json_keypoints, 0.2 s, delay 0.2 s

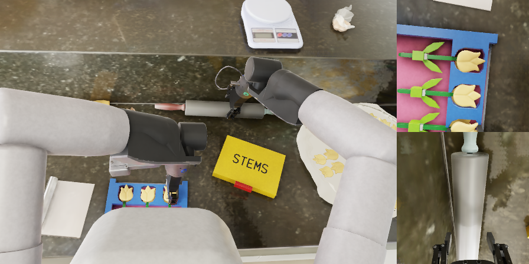R 627 -195 65, 34 15 -93, -94 6 -34, 57. L 355 -8 30, -1 9 -100, 100 6 0, 42. Camera -7 11 846, 56 -11 -82, -6 -99 9
{"right": {"points": [586.3, -213.4, 176.2, 663.5, -197.3, 77.9, 591.3, -192.5, 52.0]}, "left": {"points": [355.7, -18.8, 149.8, 385.9, -6.3, 30.3, 324.3, -10.1, 30.3]}}

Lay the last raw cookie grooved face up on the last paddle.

{"right": {"points": [594.1, -210.5, 155.5, 671.5, -193.7, 57.3, 598.5, -189.5, 31.2]}, "left": {"points": [355.1, -18.8, 149.0, 389.5, -5.7, 29.6, 320.0, -10.7, 29.4]}}
